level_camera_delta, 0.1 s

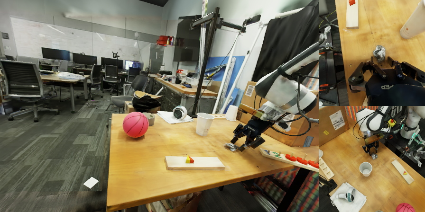R 412 310 531, -50 86 -3, -7 0 100, 52. Camera 330, 4 29 96, 99 -13 0

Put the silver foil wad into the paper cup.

R498503501500500500500
